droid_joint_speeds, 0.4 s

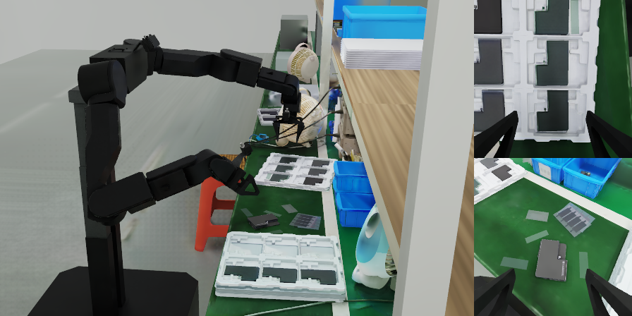R joints -10 32 13 -108 -39 13 58, 438 -191 133, 63 44 -64, 58 -81 1, 77. L joints 78 -34 -94 36 -24 -75 45, 538 365 111, -5 -33 -94, -99 14 1, 74. Camera 579 -1760 805, -11 93 -34, 99 11 0

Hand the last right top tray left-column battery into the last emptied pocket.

[0.00, 0.00, 0.00, 0.00, 0.00, 0.00, 0.00, 0.22, 0.00, -0.01, 0.00, 0.01, -0.01, 0.00, 0.00, 0.27]
